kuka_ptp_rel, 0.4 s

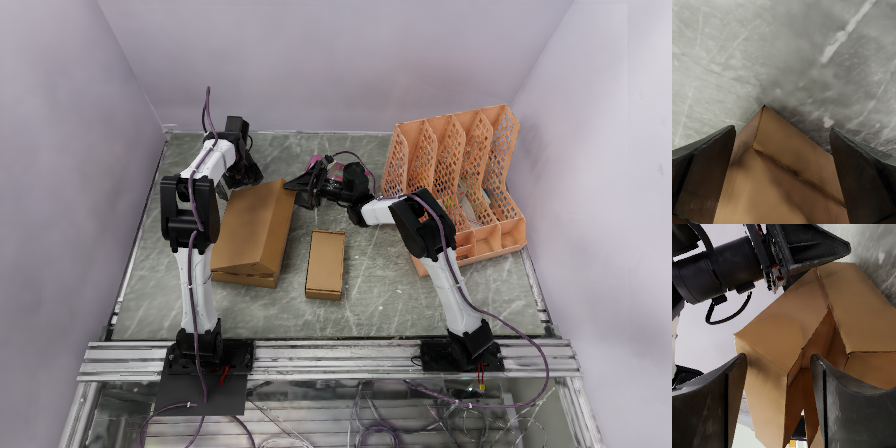R joints 32 142 87 53 -42 87, 427 133 116, 27 96 -2, 4 -3 -100, 57. L joints -4 128 106 -51 -14 -35, 474 290 50, 30 22 -93, 54 -84 -2, 85. Camera -186 43 943, 52 -4 -85, -1 -100 4

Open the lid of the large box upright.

R: PTP_REL {A1 -0.03, A2 0.37, A3 -0.03, A4 0.18, A5 -0.41, A6 0.41}
R: GRIP(56.1)
L: PTP_REL {A1 0.02, A2 -0.02, A3 0.13, A4 -0.13, A5 -0.04, A6 0.02}
L: GRIP(83.7)
